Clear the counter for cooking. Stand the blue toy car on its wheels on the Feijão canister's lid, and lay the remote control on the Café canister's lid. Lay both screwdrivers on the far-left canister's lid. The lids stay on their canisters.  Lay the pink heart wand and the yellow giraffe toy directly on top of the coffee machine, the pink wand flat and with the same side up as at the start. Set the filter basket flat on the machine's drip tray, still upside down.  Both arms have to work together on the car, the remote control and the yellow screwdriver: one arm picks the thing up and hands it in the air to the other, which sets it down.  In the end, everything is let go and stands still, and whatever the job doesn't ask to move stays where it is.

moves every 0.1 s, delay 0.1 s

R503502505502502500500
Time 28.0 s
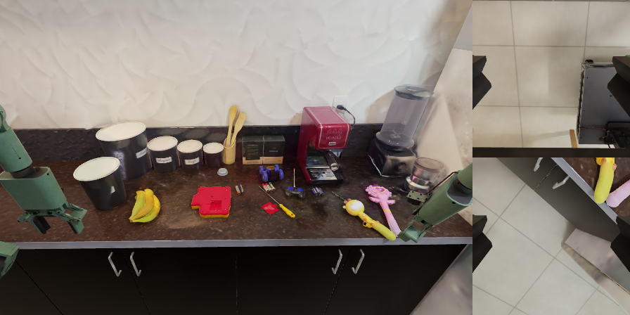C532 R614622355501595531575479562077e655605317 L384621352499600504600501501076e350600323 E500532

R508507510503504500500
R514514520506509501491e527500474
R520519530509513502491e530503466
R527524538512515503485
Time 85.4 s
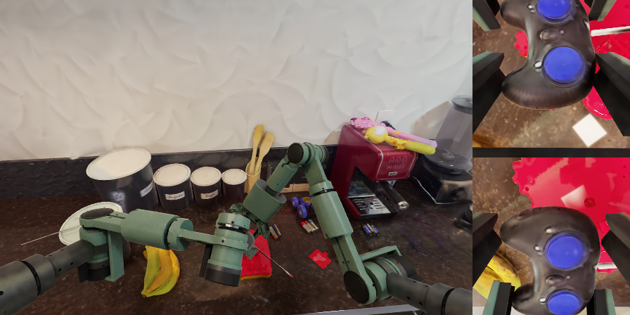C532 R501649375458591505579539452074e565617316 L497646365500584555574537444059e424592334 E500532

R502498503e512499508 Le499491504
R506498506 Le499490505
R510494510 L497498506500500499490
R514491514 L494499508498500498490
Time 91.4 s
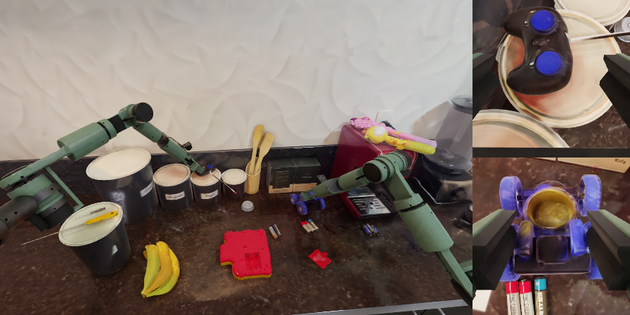C532 R567646416480577560595500532048e625623315 L460628441553579532552500414068e384572345 E500532

R452482472498474499490 L528499448500513500500
R451487471499472499490 L528502448499513499500
R451492470498472500490 L529502448499512499495
R450495470498473501490 L530502448500512500495
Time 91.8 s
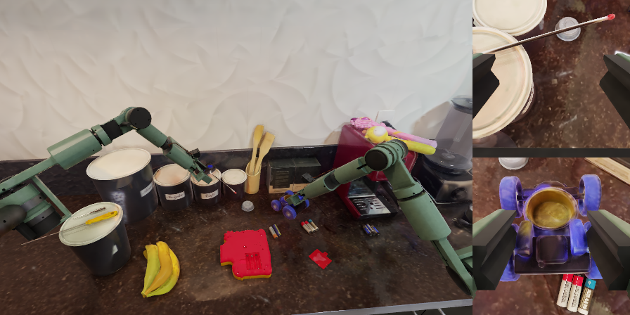C532 R547638403459579546574499568047e623619321 L473627419559578521534499406068e377577343 E500532

R450496469499473501490 L529502447500512500495
R450497468499472501490 L529501447500512499500
R451497468500473502490 L528501447501512499500
R451497467500473502490 L528502447501512499500
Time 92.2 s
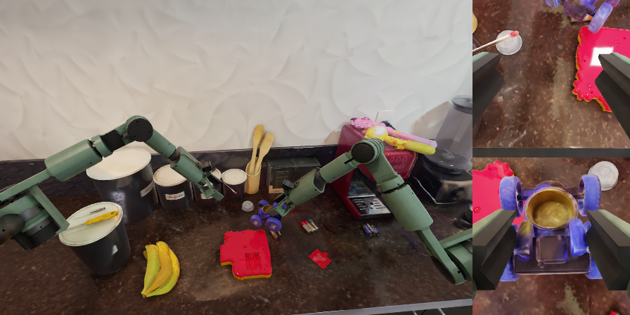C532 R526637390443579524538500592047e617616325 L486626397562577510517499401063e376582341 E500532

R457498471500476502490 L525502454501510499500e509515496
R464497476500480502490 L521501461500508499500e510514496
R476498484500487501490 L514501473500506499500
R485498490500493501490 L509500484500504499500
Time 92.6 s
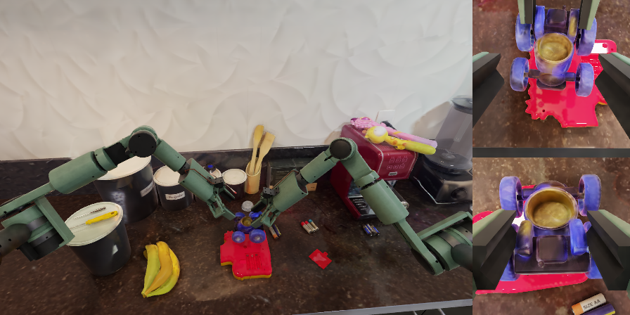C532 R508637377437577502503500600047e607614329 L497627377564577501502500400063e379587339 E500532

R493499495500497501490 L504500493
Re495502498 L501500498
hold
hold
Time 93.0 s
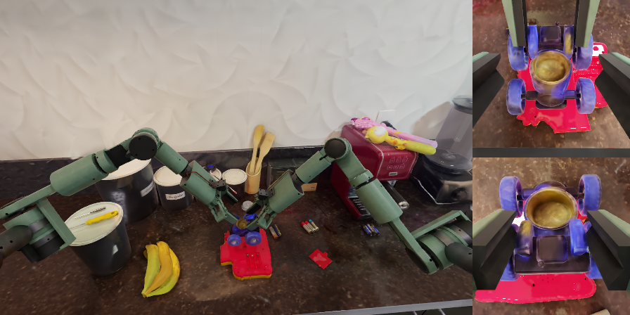C532 R506636376436577500500500600047e605614329 L497627376565576500500500400063e380588339 E500532

hold
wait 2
L502504500
L504508500501499500500
L508517499
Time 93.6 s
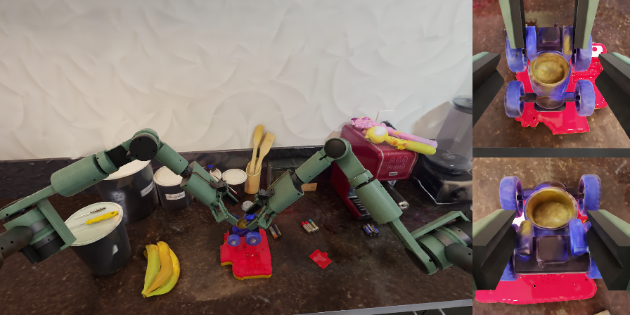C532 R506636376436577500500500600047e605614329 L498628376565576501501500400063e380589339 E500532

L511525498501499501500
L510526498
L508522500
L505515500
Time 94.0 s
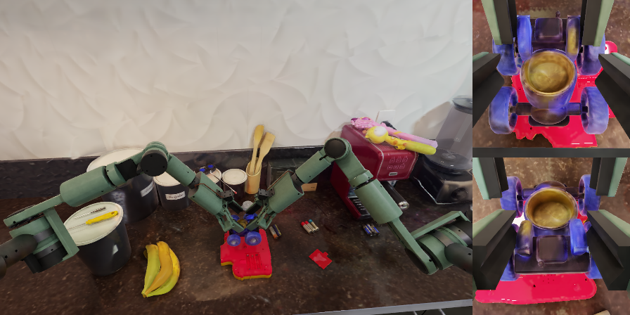C532 R506636376436577500500500600047e605614329 L503639375564577502502502400063e383593337 E500532

L503509500
L501504500500500500460
L500501500500499500460
L500499500500500500460
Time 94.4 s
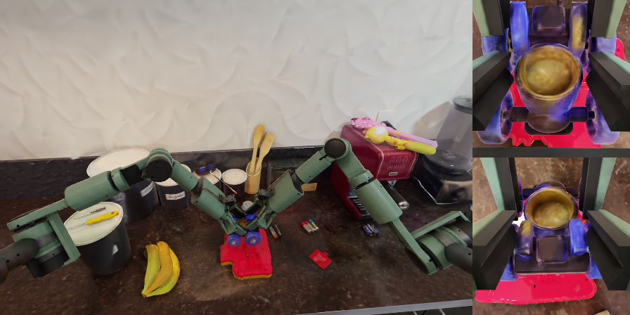C532 R506636376436577500500500600047e605614329 L503641376564577503502502400047e384595336 E500532

L500500500500500500460
L500500500500500500460
L500500500500500500460
hold
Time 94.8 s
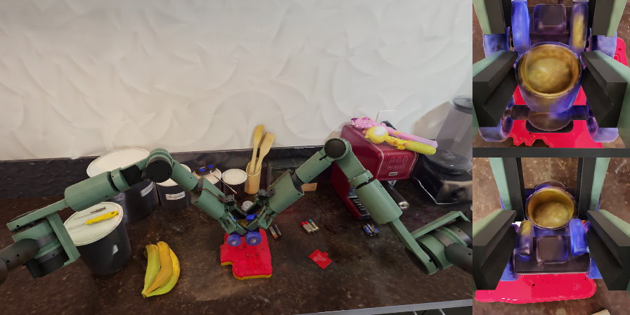C532 R507636376436577500500500600048e605614329 L503641376564577503502502400043e384595336 E500532

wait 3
R500500501500500500520
R500500500500500500520
R501500500500500500518
R501499500500500500507
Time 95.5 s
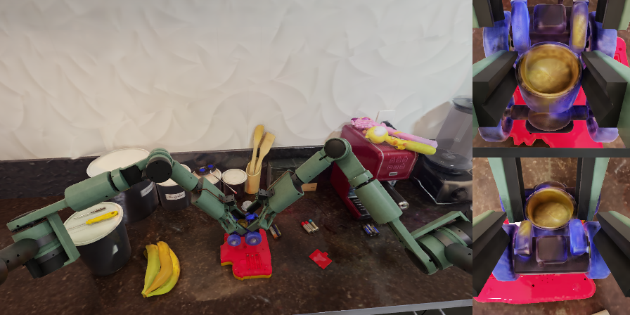C532 R507636376436577501500500600062e605614329 L503641376564577503502502400043e384595336 E500532

R503497500
R506496500
R512491501 L495497505500497500490
R518486502e505499500 L491495509500493501490
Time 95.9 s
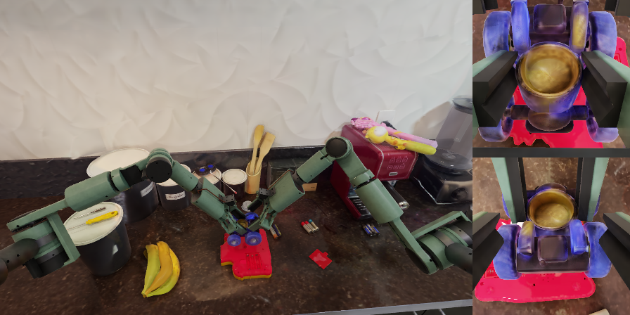C532 R508635376436577500500500600066e606614329 L503641376564577503503502400043e383595336 E500532

R521490513502505503500e509504495 L481490519500486502490
R521496525503509505500 L471485528501481503490
R519505534503512506500 L463482536502476503490
R515510541504514508500 L459480540502472503490
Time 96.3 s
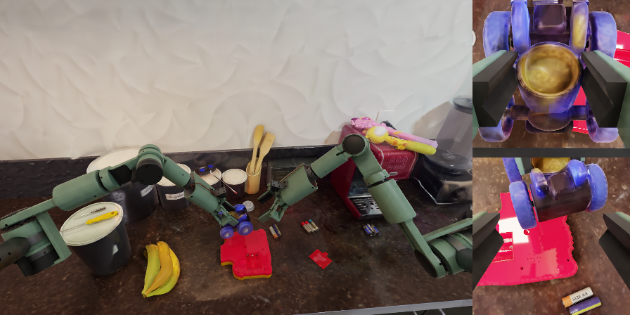C532 R515631383432572508509497600066e610616326 L493638384558579518528501404043e378593336 E500532

R511516541504515508500 L458479541502471503490
R508519540504516509500 L459478540502471502490
R503522538504517510500 L460478539502471502490
R500525537504518510500 L460479539502471502490
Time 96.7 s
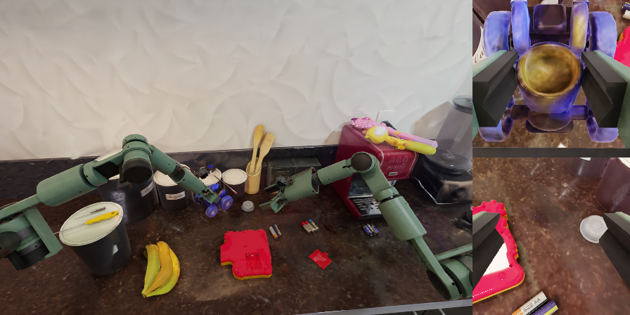C532 R520637402427562530534494594066e613623318 L475629401541581542568504427043e374590337 E500532

R495528533504518510500 L461480537503471501490
R492529528504518510500 L461481536502471500490
R490527521503516509500 L462484534502471499490
R489524516503515509500 L462486533502471499490e518494505
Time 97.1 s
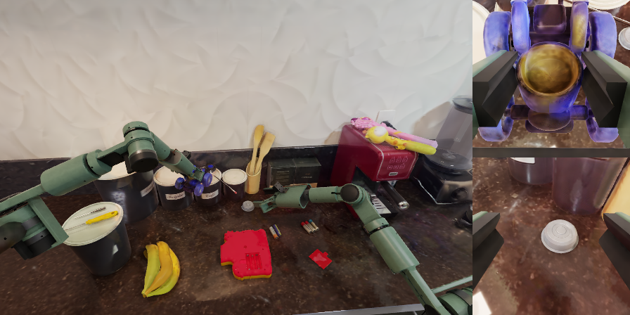C532 R517650418431547556561496579066e606634304 L454620419514579559595505471043e379585340 E500532

R490519511502512507500 L463489532502471498490
R492515507501509505500 L464490531502471497490
R495509505501506503500 L468492526501475498490
R497505503500503502500 L472493521502478498490
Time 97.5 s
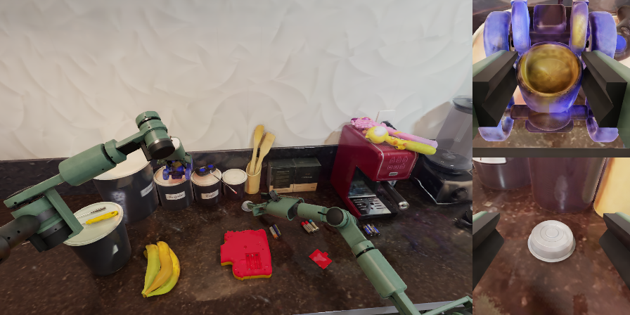C532 R514656422436540566572499570066e599638296 L440617431492578562600502509043e385582342 E500532

R499503501 L482495514502485498490
L490497509501492499490
L495498504500496500490
hold
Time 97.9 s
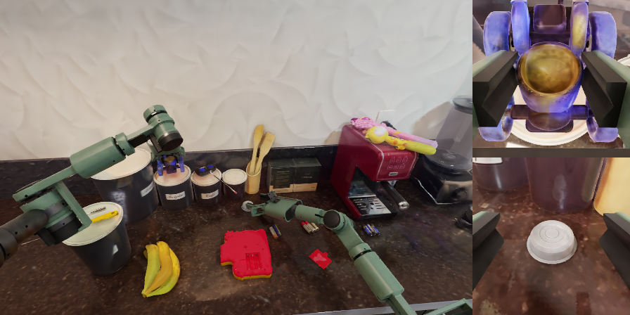C532 R513657422437539567573500568066e597638295 L432616436482577561596500529043e389580343 E500532

hold
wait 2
R498503503 L500502500
R496506505 L500505501
R491514509 L500511502
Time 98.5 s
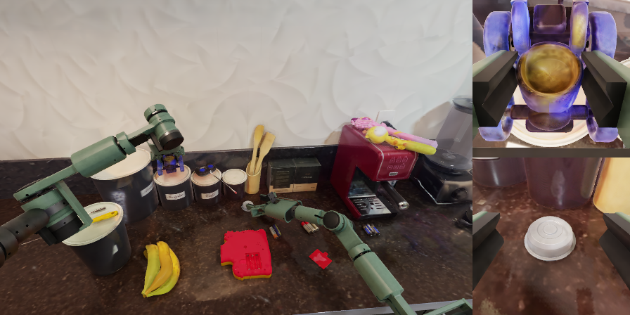C532 R514660423438540567573501568066e596638296 L432615437482577561596500529043e390580343 E500532

R487518515 L500515503
R487517514 L499517503
R488514513 L499517503501501500490
R491510508 L500512501
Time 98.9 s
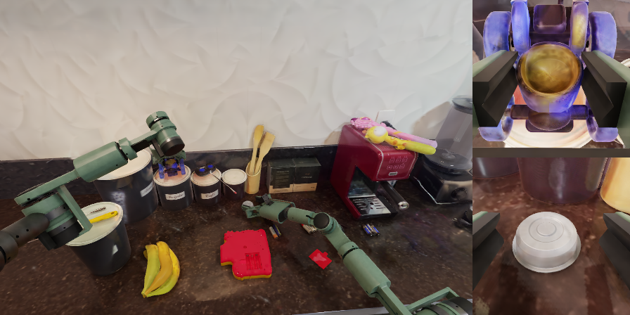C532 R509667429438540567573500568066e593636300 L432621438482577561596499529043e390582343 E500532

R495505505 L500507500
R498502502501500501460 L499503500500499500517
R499499500501500501460 L500501500500499500517
R500499500500500500460 L500501499499500500516
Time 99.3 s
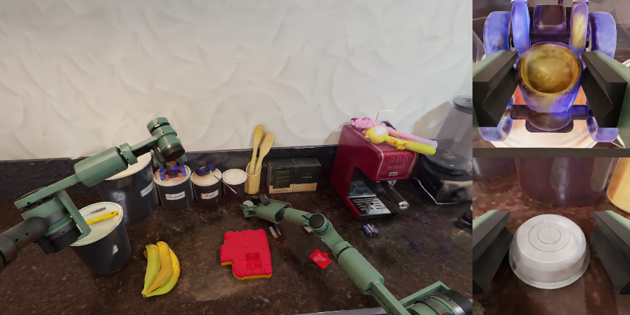C532 R507668431437538568573500568053e591635302 L432623439482576562596499529047e389584342 E500532

R500500500500500500460 L500500499500500500508
R500500500500500500460
R500500500500500500460
hold
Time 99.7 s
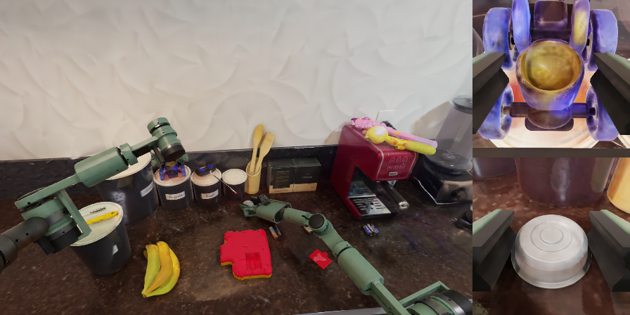C532 R507668431437538568573500568050e591635302 L432624438482576562596499530058e389584342 E500532

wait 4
R500493500 L500496499
R501487500 L500492497
R513477500500503500490 L502481493
R524468501499505500490 L502473490499500500500
R541470501499508499490 L503467482
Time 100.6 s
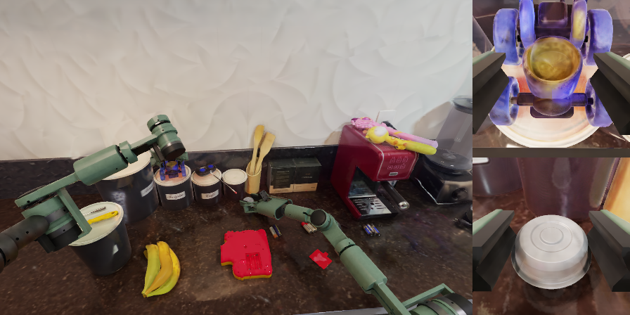C532 R508660430438538569575502566050e592636300 L433619435481577561596500529058e390583342 E500532

R554474499498512499490 L503464474
R559482497498516498490 L503471474
R561487496498517498490 L502479475
R562491494497518498490 L501487482
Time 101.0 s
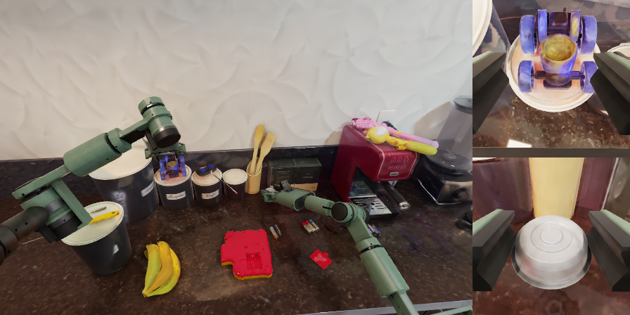C532 R536649430457542580588503547050e595639293 L434605423481577561596500529058e390578344 E500532

R562493494497520498490 L501492490
R562495493499520498490 L500496496
R561496492499520498490
R561497491499521498490
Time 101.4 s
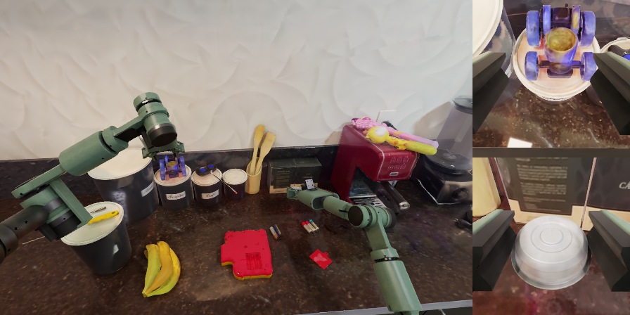C532 R560647428480545587598502521050e591642285 L434603421481577561596500529058e389578344 E500532

R561497490501521498490e495503487
R561497489502520499490e502503488
R563499488501520498490
R562501488502519499490
